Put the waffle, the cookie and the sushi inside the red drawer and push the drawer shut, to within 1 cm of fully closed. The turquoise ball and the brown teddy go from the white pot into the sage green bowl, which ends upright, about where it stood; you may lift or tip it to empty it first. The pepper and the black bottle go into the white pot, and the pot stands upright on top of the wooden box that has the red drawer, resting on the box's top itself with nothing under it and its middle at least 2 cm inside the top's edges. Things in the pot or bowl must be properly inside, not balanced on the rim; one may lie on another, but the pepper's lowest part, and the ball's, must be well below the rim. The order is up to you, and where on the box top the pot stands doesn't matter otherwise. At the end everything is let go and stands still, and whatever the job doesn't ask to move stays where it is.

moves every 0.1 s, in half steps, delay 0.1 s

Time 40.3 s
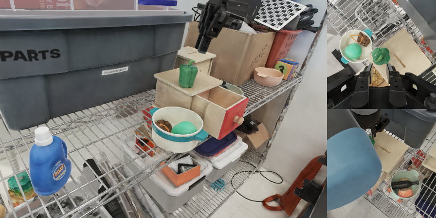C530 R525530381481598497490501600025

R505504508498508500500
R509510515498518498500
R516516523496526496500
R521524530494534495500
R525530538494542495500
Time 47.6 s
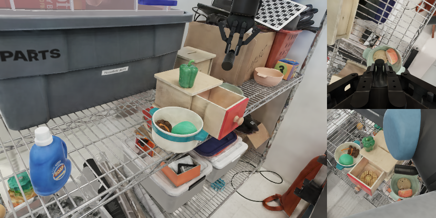C530 R558543422494600492594502465016

hold
hold
R494502496500504500490
R477506488498516502490
R454514476495530506490
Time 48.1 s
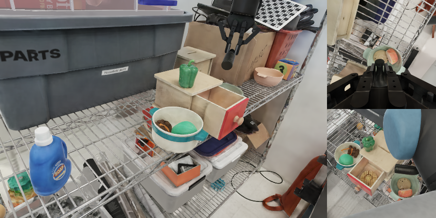C530 R557543422494599492592503462016

R433520463491542509490
R418526454487550511490
R412528449485554509490
R413526447483554509490
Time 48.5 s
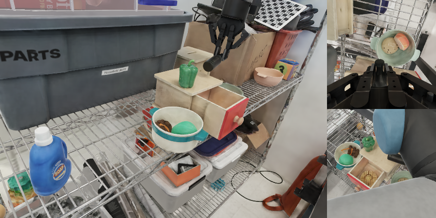C530 R546546416486598489580504440016

R422524450483548507490
R438520457484538505490
R460514471490524503490
R481512484494512500490
